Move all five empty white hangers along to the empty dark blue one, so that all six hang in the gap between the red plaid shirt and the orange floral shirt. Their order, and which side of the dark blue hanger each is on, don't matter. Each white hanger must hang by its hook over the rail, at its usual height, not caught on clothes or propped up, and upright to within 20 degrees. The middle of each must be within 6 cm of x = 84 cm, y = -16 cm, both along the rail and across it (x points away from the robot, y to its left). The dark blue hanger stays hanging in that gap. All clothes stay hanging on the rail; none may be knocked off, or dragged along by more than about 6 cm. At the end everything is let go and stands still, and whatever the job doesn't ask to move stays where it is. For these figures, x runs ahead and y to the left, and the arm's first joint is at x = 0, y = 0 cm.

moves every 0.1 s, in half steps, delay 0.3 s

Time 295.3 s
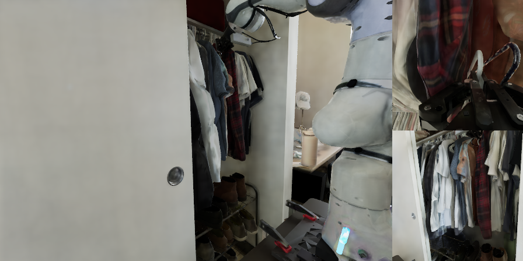C507 R536412508455550574415500448005e599430358

R492514473495502496495
R497512480495500496495
R501512484
R505512486
R503510488
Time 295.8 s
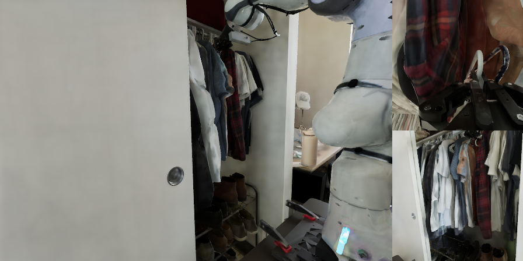C507 R533412505456552573415500448005e599430357

R503510488
R504508489
R504506492
R504504495
R502504499
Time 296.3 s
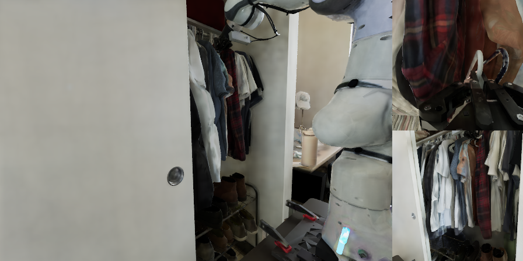C507 R533413504456553572415500448005e599430356

R501504502
R501502502
R501502502
R500502503
hold
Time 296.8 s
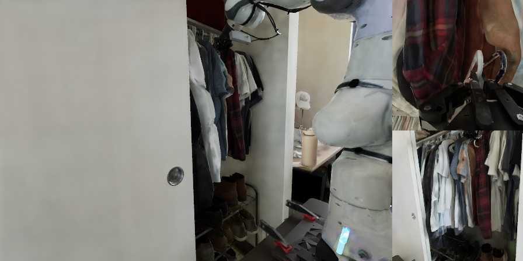C507 R534414503456554572415500448005e600430355

hold
hold
hold
R498500501500500500514
R498500501500500500510
R498500501500500500509
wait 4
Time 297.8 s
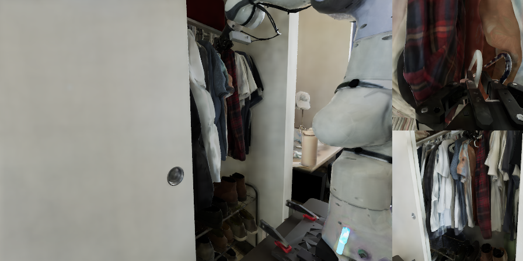C507 R534414503456554572415500448016e600430355

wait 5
R507482490
R514468479
R522454466
R527444454
R523436445501500502500
R516432439
R499426430504500505533
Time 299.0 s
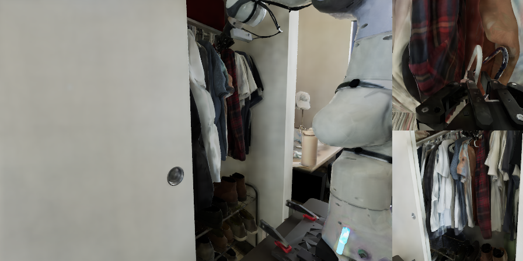C507 R535410501456554572414500448015e600430354

R484420424506500505533
R445434416508502504529
R413452410508504504520
R388470410508506504511
R378480414508508504500
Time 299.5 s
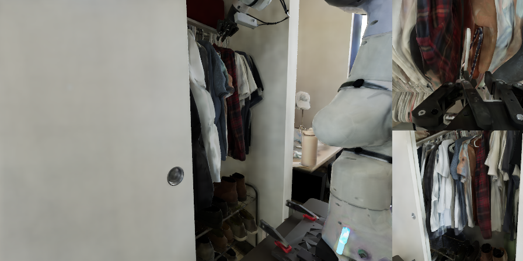C507 R537396490456550574414500449032e601429348

R378484420509508505500
R381486425510510507500
R390492449509510505500
R397498471509508505500
R412504507508506504500
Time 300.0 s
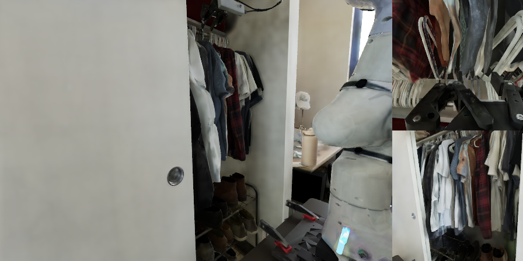C507 R515390472457546578412500452048e598429342

R422508540505504504500
R433512567
R438514583
R445510583502496506500
R451506573502494506500
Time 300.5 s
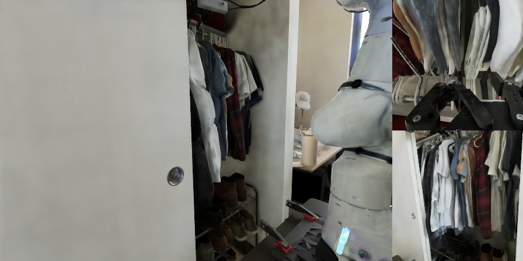C507 R497392467461542582410501457048e594430344

R465498550502494506500
R475490527501494504500
R483484511501496504500
R488484501
R490488500
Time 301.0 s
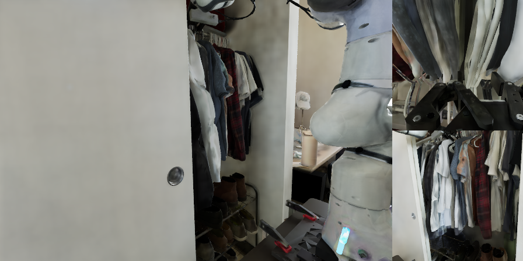C507 R490396479462542582410501457048e591431357

R493494500
R494498502
R498500504
hold
hold
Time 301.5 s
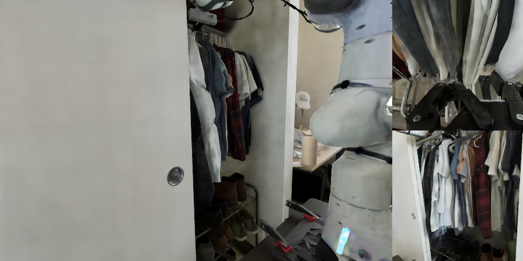C507 R489394479460540582410500456048e590431359

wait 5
R498506504
R495512509
R491518515
R489522519500498500500
R486524518
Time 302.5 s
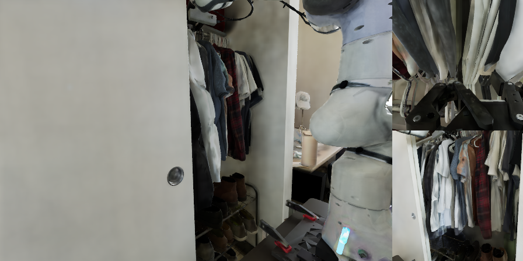C507 R488394480460540582410500456048e590432360

R486522518
R485520517
R482520516
R482520516
R481522515
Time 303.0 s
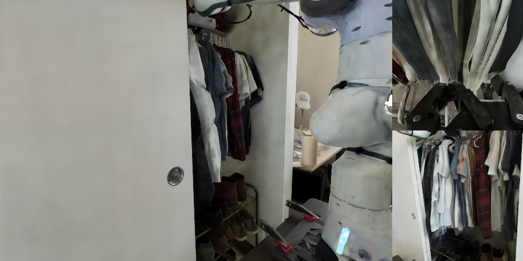C507 R488398483460542582410501456048e590432363

R481522515
R483522513
R481522512
R480524513
R482518506
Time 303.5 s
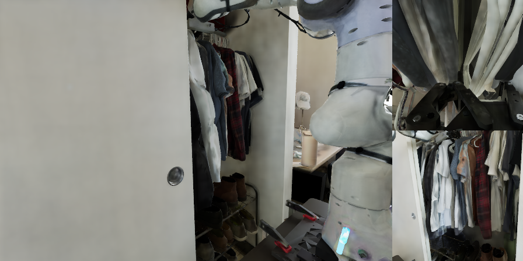C507 R486401486460542582410501456048e589433365

R484514502
R486508498
R488506497
R488504497
R490506497
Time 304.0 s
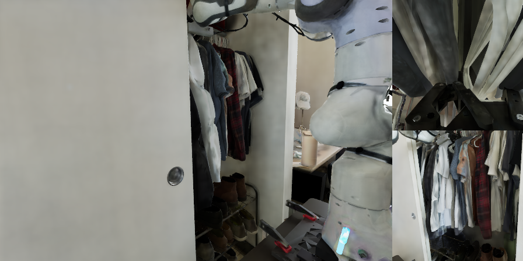C507 R485404489460542582410501456048e589433367

R493506498
R499504498
hold
R504500499
R504498499
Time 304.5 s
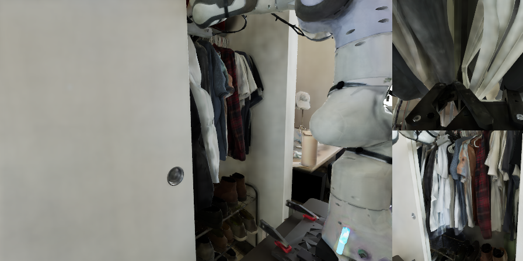C507 R483404488459540582411500455048e589433367

R504498499
R504498499
R504498499
R503498498
R503498498
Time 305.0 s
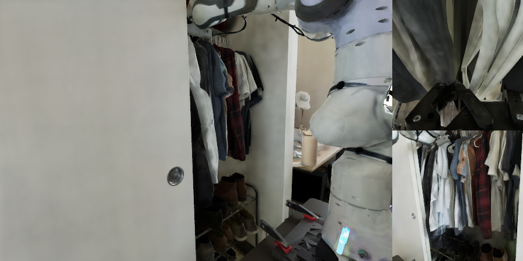C507 R483405489459540582411500455048e589433367

R503500498
hold
hold
R502502499499500498460
R500502500498500501460
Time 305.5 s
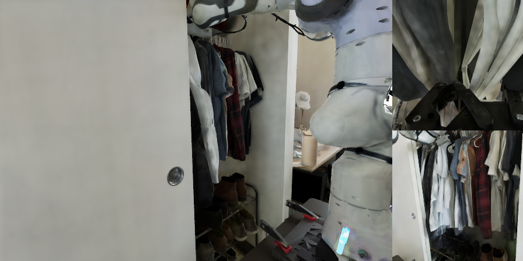C507 R484404488459540582411500455048e589433366

R501502502498500501460
R501502502498500501466
R500500500500500500475
R500500500500500500480
R500500500500500500481
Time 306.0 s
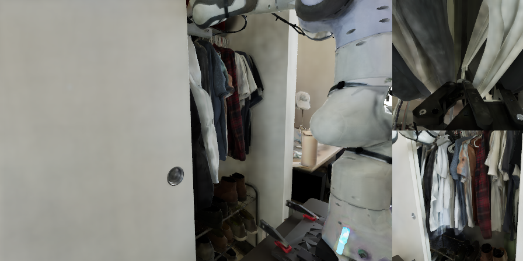C507 R484404488459540582411500455022e589433366

R500500500500500500481
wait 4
R500494503
R499486506504500502490
R499480508505500504490
R497474512508500504490
R498466514509500505490
R497460515512498506490
R499460511512498506490
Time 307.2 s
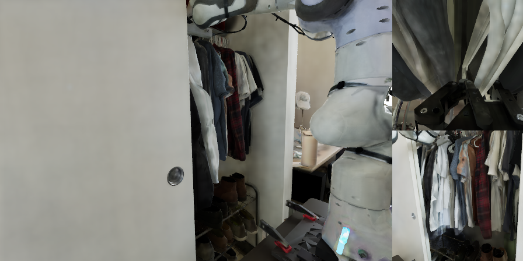C507 R484404488459540582411500455019e589433366

R501460504509498505490
R505464496508498504490
R508464491505498504490
R512464483505498504490
R516466478
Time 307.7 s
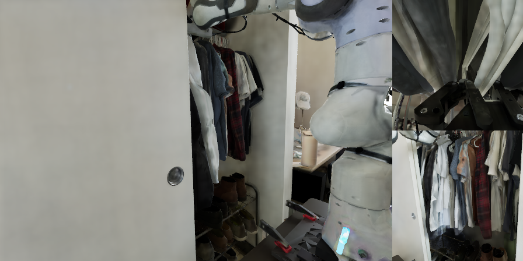C507 R484402489458537583411500455019e589433366

R518470474
R518474471
R521478469506498498490
R523482467505498496490
R523484467505498496490
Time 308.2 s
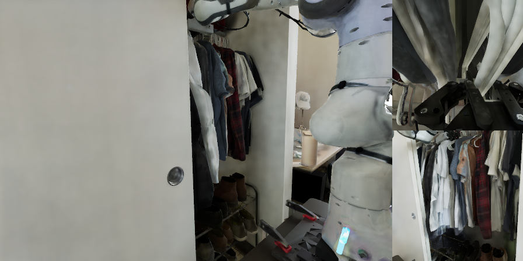C507 R486398486458536583410498456019e590432363

R524484466505498496490
R519484475506496498490
R513486485506496498490
R507488492506496498490
R502490499505496496490
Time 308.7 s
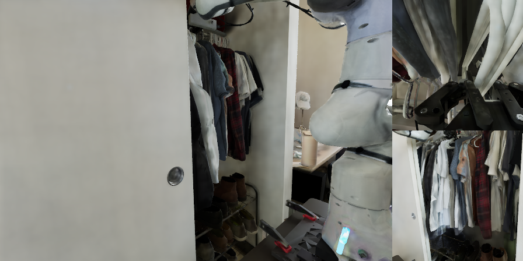C507 R489396480458536584410497456019e591431356

R500488500506496498490
R498488501506496498490
R500488500504496499490
R499492498
R499494498
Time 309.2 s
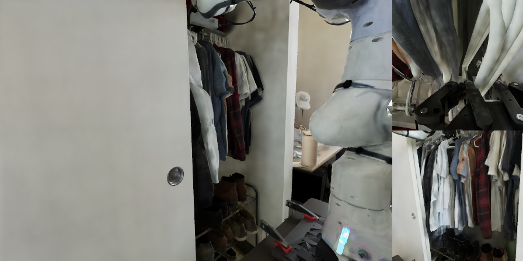C507 R490396479459535584410498456019e592430353

hold
hold
hold
hold
R508498481
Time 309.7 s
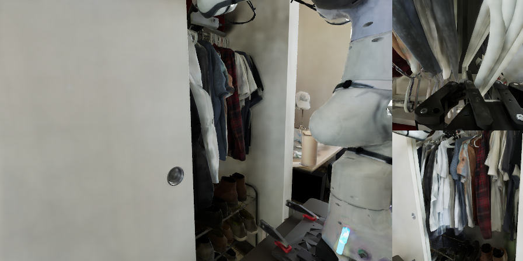C507 R490395479458534584411499455019e592430353

R519494460503500500490
R540490424506500501490
R558488395508502501490
R573490368508504501490
R583492353510506503490
R590494345510506503490
R591496346508504504490
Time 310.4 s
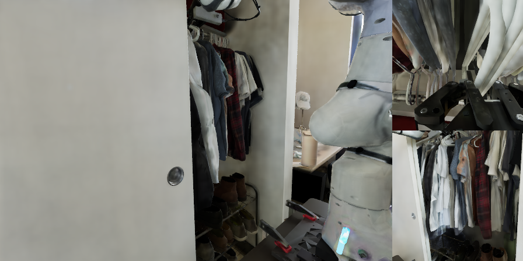C507 R493392470455531584412499453019e594430343

R591498349508504504490
R589498353508502504490
R586498356507502502490
R584498357507500502490
R598498372504500502490
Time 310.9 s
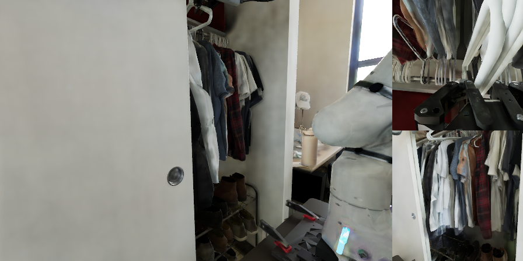C507 R507386442456524586411500454019e602436315

R613498388504500502490
R631502444501498502490
R640508495
R637514546497494500490
R627518576496492498490
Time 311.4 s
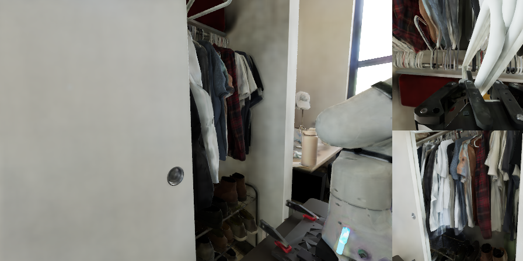C507 R524381418455516588411500455019e614447296

R615514591498490497490
R606508592498490497490
R599504596499488498490
R592500600499488498490
R565502611498488497490
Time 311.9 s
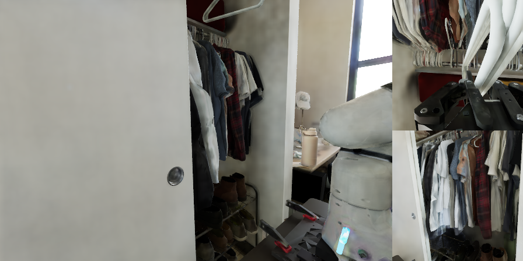C507 R554382426455516588411499454019e627451294

R540502621498490497490
R498500622496492495490
R468496626496494495490
R449494610496494495490
R442492595498496494490
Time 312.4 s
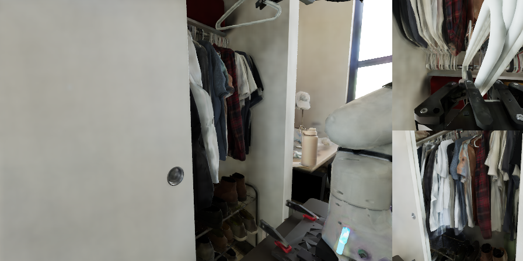C507 R574385443451517586413498451019e635449302

R450486566498496494490
R462484542
R473480524
R478482514
R479486511
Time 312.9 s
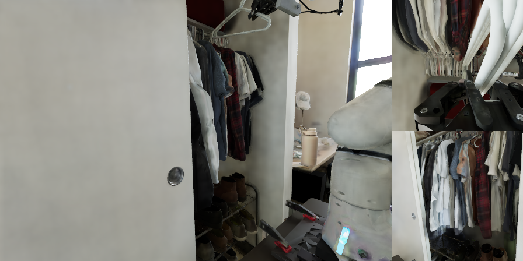C507 R571387458451520585413499450019e633442313

R477490513
R480494513
R484496512
R493498508
hold
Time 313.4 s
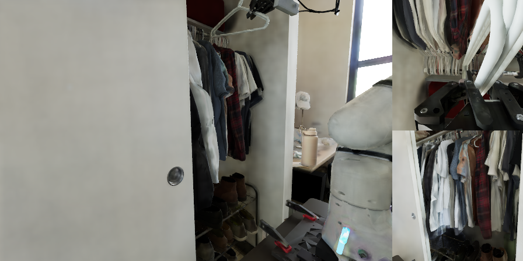C507 R569385460450519585414500449019e633441315

hold
R504502495
R504502495
R502504496
R502504496
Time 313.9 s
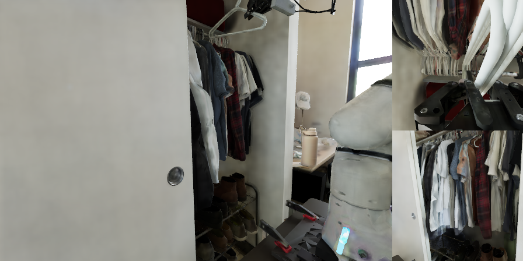C507 R567384461450520584414500448019e632439317

R502504496
R502504496
R502504496
R502504496
R502504496
R500504497
R500506500
R500504500
hold
